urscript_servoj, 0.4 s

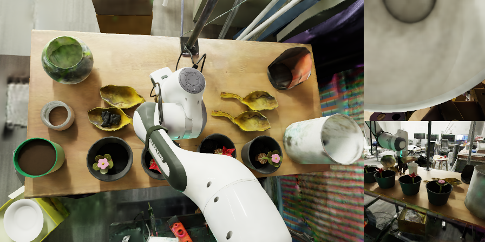R joints 2 29 8 -109 7 140 -69, 630 131 20, 2 14 -99, -96 29 2, 27. Camera 444 211 842, 16 -21 -97, -2 -98 21
servoj([0.0425, 0.4976, 0.1336, -1.9031, 0.1136, 2.4505, -1.2123])
rq_move(175)

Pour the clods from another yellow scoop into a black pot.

servoj([0.0194, 0.5007, 0.1633, -1.9042, 0.1441, 2.4471, -1.2370])
rq_move(254)
